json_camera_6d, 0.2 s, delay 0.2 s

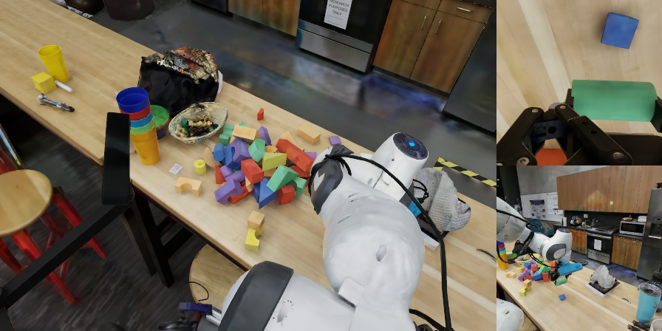R 251 147 936, -14 55 82, -81 42 -41, 70. Camera 877, 1 -68 -74
{"arm": {"position": [0.251, 0.147, 0.936], "rotation": [0.570, 0.725, -0.386, -0.810, 0.416, -0.414], "gripper": 0.070}}

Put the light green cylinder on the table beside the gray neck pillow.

{"arm": {"position": [0.328, 0.175, 0.910], "rotation": [0.578, 0.707, -0.408, -0.809, 0.432, -0.398], "gripper": 0.029}}
